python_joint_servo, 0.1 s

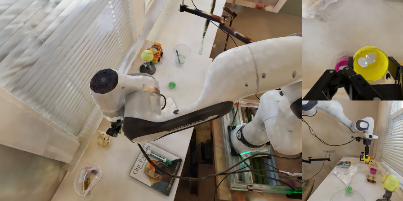R joints 2 10 4 -103 -2 115 29, 618 53 129, 2 -2 -100, 36 93 -1, 59. Camera 486 267 799, 3 -45 -89, -100 -8 1
arm.servo_j([0.033, 0.180, 0.065, -1.790, -0.041, 2.003, 0.499])
arm.gripper.move(0.059)

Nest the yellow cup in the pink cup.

arm.servo_j([-0.007, 0.270, 0.046, -1.676, -0.010, 1.953, 0.401])
arm.gripper.move(0.019)
